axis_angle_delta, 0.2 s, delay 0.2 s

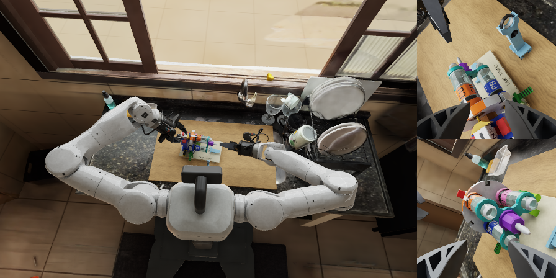R 342 -78 162, 26 93 -26, 35 -34 -87, 38. L 342 113 235, 0 -61 -80, -72 55 -42, 42. Camera -178 -25 1209, 47 2 -88, 6 -100 1

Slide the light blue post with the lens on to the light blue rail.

right position: -1.0 0.1 0.3; rotation: -0.61 -0.79 0.05 6.9
left position: -0.9 -1.6 1.0; rotation: 0.60 -0.53 -0.60 6.9; gripper: 4.2
